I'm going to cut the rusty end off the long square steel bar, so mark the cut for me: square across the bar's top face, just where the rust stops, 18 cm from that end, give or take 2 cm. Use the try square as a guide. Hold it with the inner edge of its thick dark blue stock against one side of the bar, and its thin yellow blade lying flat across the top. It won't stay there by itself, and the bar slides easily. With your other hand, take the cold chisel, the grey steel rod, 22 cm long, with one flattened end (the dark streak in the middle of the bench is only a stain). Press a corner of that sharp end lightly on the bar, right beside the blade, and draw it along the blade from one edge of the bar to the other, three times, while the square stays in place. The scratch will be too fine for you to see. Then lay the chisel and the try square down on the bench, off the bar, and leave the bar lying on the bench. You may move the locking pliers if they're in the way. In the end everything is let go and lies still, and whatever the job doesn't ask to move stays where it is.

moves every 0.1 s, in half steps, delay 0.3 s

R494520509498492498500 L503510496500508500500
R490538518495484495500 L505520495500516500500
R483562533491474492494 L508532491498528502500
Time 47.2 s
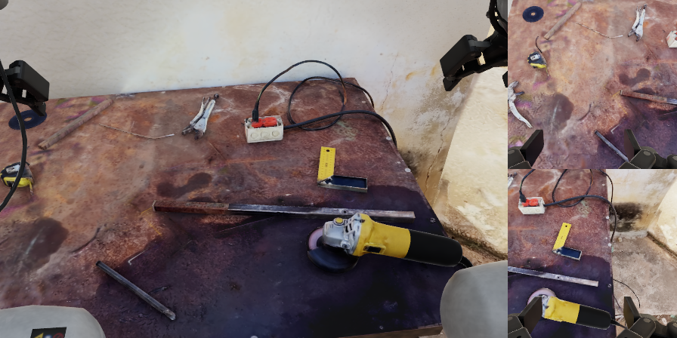C541 R583584394494588548600501509090e580541242 L412583377496587549599499510089e440542228

R481578545489468492494 L510540490500536500500
R482578547489468492495 L512538490500536500500
R484582550490466490500 L515538489502538500500
R485582552488464487500 L515538489502538502500
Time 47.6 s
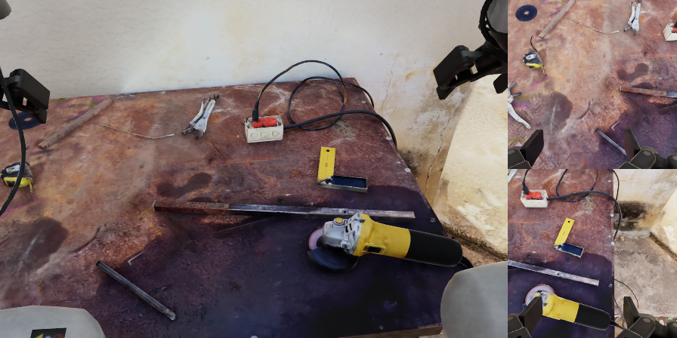C541 R580592396492589544598499520084e582536247 L412588376502588547600499498089e437542228

R488578549490466488500 L513536488503536505500
R488582551488464487493 L511536486503538505500
R487582553488464487493 L511538486503538505500
R490576551490466488493 L511536486503538505500
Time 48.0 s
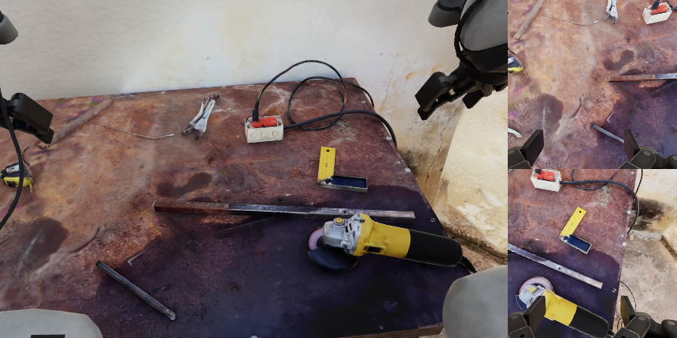C541 R576605402489592537593496537084e587528258 L414595375511589545598498481089e432542227

R489576555490464488500 L511536486503538505500
R490576559489464485500 L511538486503540505500
R490572559489466485500 L511536486503538505500
R490576561489464485493 L511538484503538505500
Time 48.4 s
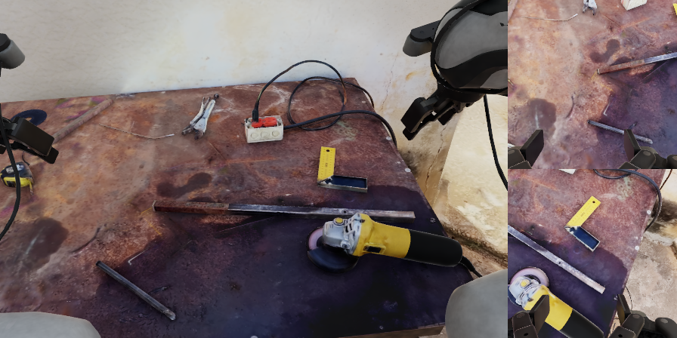C541 R573617407487594531585495553077e589520273 L416601373518589542593498463089e427543227

R489578563489464485493 L513540484501538504500
R490576561491464486493 L513538484501538504500
R490580561490466488500 L513538484499538504500
R485582562488464487500 L511540486499540504500
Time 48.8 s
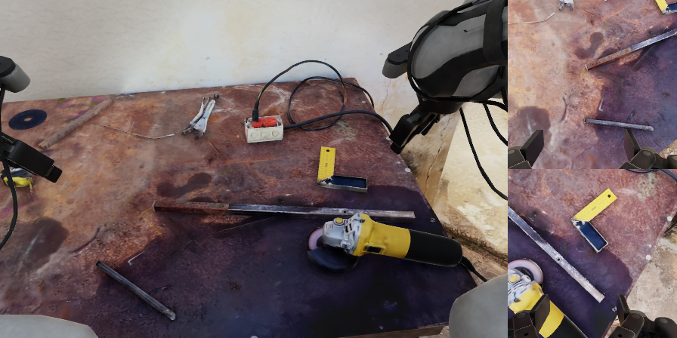C541 R570629413488597523574493567070e588515290 L417607371525589538585499447089e422544227

R484578560490466490500 L511540486497538504500
R481580564490466490492 L511544486497540505500
R481582565490466490492 L511546486497540505500e449496520
R482580562489468492493 L509544485497538505500e449496522
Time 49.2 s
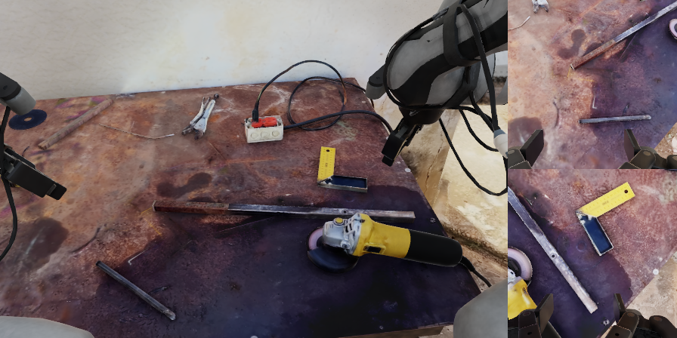C541 R568639418490598517561493579070e584513306 L419612370530589534575500434089e417544228

R481582564489468492500 L511544486497540504500
R483584564490466490500 L513544484497540504500
R483580562490468490500 L511542486497538504500
R479582563491470492500 L513548484498542502491
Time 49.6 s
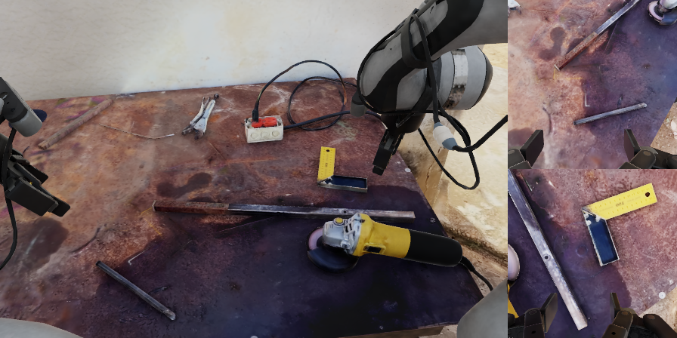C541 R565652424493599509545495589062e576516324 L422619368536589527560500420089e410543231

R475584562491470492500 L517554485498546500491
R477568553493476495500 L513546486498538500491
R480568551495478495500 L516550489498542500492
R480568551495478497500 L516554491498546500492
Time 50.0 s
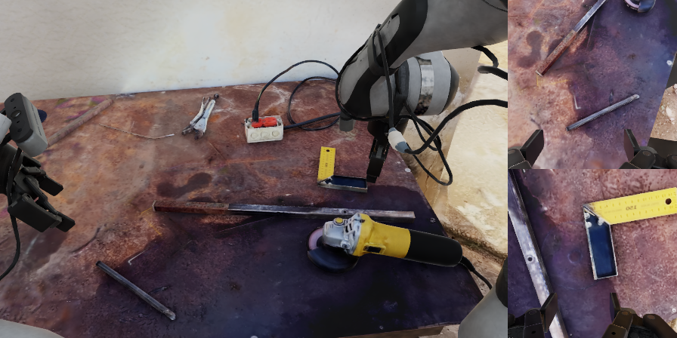C541 R563664430498600503530498596062e569521338 L425626366542589519543499410081e404541235

R485548542496484499500 L520560492500552498485
R491532533498492502500 L522566494500554498492
R495514524 L521566498500554498485
R496502518 L522568500500554498492
